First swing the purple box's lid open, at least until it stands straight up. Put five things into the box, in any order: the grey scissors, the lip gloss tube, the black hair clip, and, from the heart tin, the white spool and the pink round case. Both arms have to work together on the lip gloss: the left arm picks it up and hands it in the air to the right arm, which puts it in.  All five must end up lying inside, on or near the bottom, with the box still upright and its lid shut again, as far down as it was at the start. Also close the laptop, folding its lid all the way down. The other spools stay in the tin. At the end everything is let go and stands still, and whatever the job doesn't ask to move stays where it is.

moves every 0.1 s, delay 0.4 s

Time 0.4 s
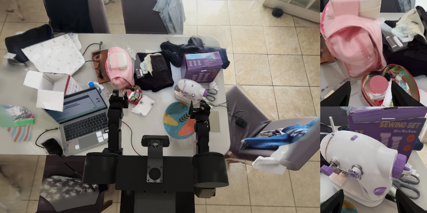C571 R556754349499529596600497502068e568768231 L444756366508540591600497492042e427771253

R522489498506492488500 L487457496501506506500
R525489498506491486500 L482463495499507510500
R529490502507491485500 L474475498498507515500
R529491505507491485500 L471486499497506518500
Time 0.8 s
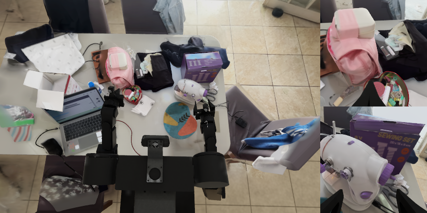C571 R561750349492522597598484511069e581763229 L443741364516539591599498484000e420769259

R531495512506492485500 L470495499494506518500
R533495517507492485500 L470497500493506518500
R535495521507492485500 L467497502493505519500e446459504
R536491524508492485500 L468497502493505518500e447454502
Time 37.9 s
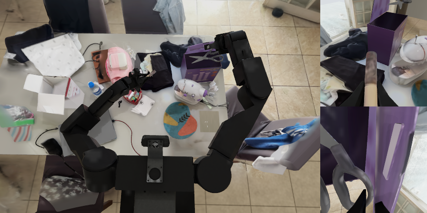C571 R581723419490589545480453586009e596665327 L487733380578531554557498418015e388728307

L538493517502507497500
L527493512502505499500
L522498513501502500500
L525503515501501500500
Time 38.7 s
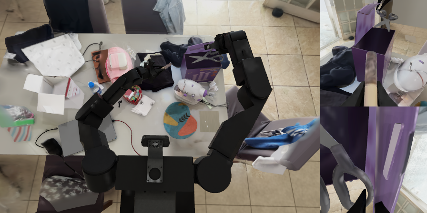C571 R581723419490589545480453586009e596665327 L508729390587524543545498411015e406727322

L532503514500501499500
L533500515501502500500
L532500515
L534502514501502500500
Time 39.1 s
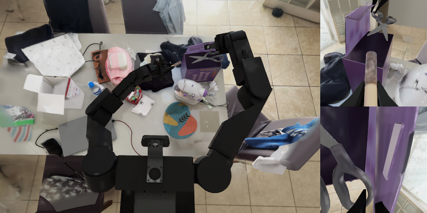C571 R581723419490589545480453586009e596665327 L522730393589523539541499409015e418727329

L535505514
L531505515501501501500
L529502511
L523503511501501501500
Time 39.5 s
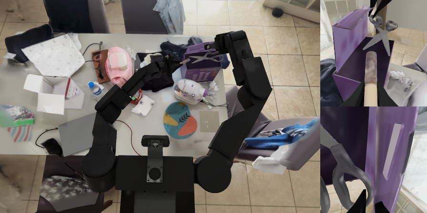C571 R581723419490589545480453586009e596665327 L534730398590521537539499408015e430725333

L519503510
L516502508
L514501506
L511500504501501501500
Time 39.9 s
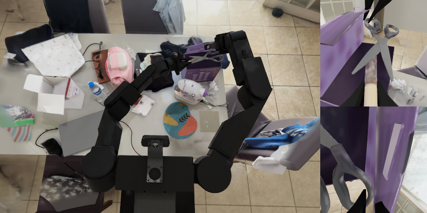C571 R581723419490589545480453586009e596665327 L546732402591520535536499407015e441721337

L510499503
L509498504
L510498503501501500500
L511498502
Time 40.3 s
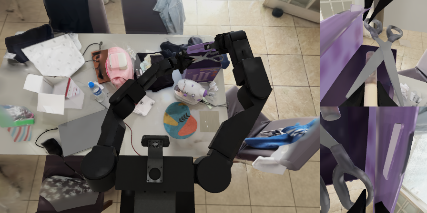C571 R581723419490589545480453586009e596665327 L551733404591520535536499407015e448718339

L511498502
L508497501
L506497500
L505496499
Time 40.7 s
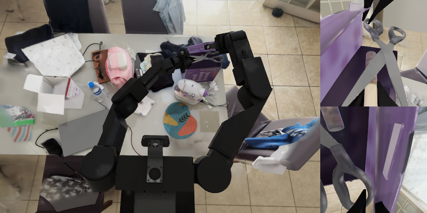C571 R581723419490589545480453586009e596665327 L554734406592520535536498407015e451716339

L505496499
L505496499
L504496499
L504496498
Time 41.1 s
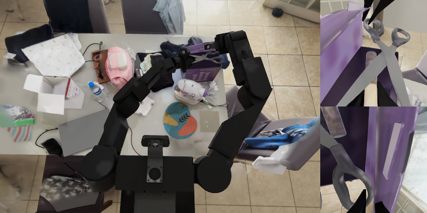C571 R581723419490589545480453586009e596665327 L555734406592520535536498407015e453715340

L504496498
L504497498
L503497498
L502498499
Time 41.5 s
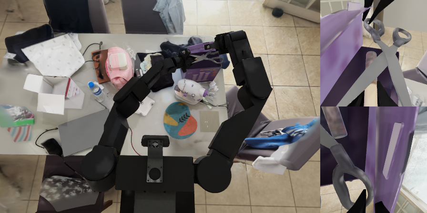C571 R581723419490588546480453586009e596665327 L555734406591521535536499407015e454714340

L502498499
L502499499
L502499499
L501499499
L501499499
L501499499
hold
L501499499
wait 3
R501500500499500501492
R503500500
R508500501499499503492 L500503500
R510499502499498505492 L499506500
R516498502499499504492 L497514502
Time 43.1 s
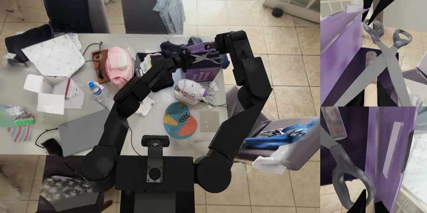C571 R581723419489589545480453586009e596664327 L556734406591521535536499407015e454714340

R517497503499499504492 L493520504
R516497504499499503492 L491525506498498502500
R514498505499500502492 L489526507498498502500
R508498507 L489524507498497502500
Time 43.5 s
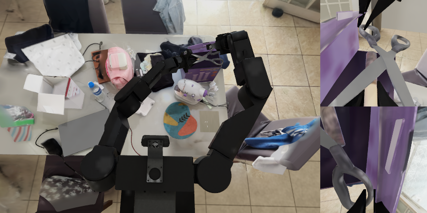C571 R581723419481588543480453586009e595664327 L558732405592519533534500406015e455714340

R505497510500501500492 L489520507498497502500
R503497512502501500492 L490517505498497502500e497499501
R503497513 L490517506497497502500
R503500512502501500492 L488514505499498503500
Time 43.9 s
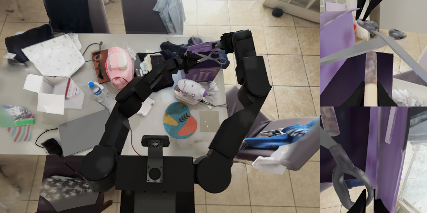C571 R585723420474587542480453586009e593663328 L559735404593518532532501405015e457714340

R503502514503502500492 L486508510499497502500
R503504512503502500492 L487507510499497502500
R504508511502502499492 L488506509499497501500
R503511510501501499492 L489504508
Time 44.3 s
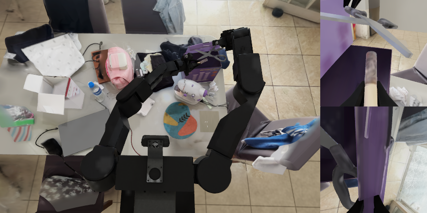C571 R585721424473586544480450584009e587663331 L560738403593519531532500405015e458713340

R502512509501501499492 L493503505
R503511506 L497502502
R506510504500502499492
R507509506501503499492
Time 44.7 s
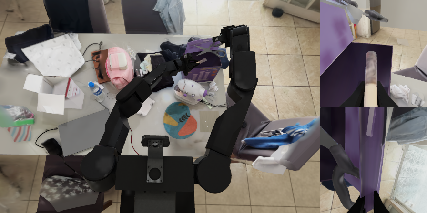C571 R584719430472582549481445581009e581664335 L558740404592520533533500406015e457713340

R505509506
R504509504500502499492
R504508500500501499492
R505507499 Le500495502
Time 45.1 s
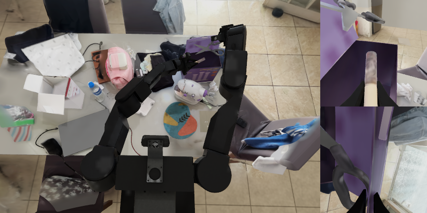C571 R583720433471580552481442579009e573666338 L556740405592521534534500406015e456713340

R504507498 Le500495502
R504507498
R504507498
R504507498
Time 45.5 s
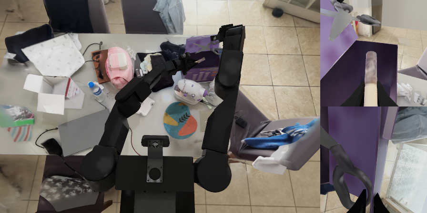C571 R584721435472579554482440578009e569668340 L556740406592520534535499406015e456713340

R503506498
R501503499
hold
hold
